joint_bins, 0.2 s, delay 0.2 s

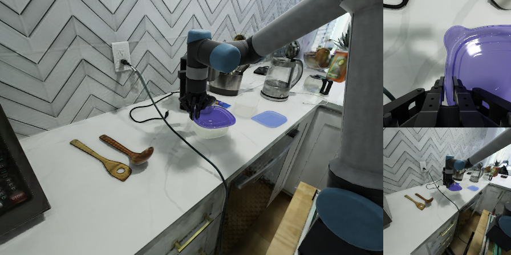R joints -190 -71 108 -126 -90 13, 566 34 88, 0 -1 -100, -39 -92 1, 11. Camera 86 547 477, 58 -61 -54, -70 -71 5

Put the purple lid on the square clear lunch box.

128 129 128 127 128 128 0
